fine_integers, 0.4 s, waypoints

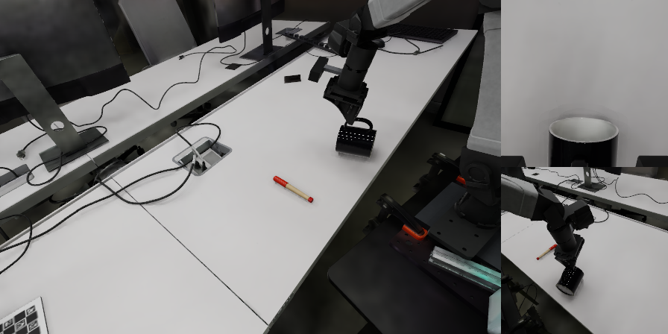R 341 -77 117, 22 10 -97, 49 -87 2, 25. Camera -26 458 527, 66 -34 -67, -57 -81 -14
34135,-7735,11694,-29748,-7853,-3720,2475

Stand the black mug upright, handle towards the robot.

33544,-7204,10607,-29663,-7616,-2842,2450
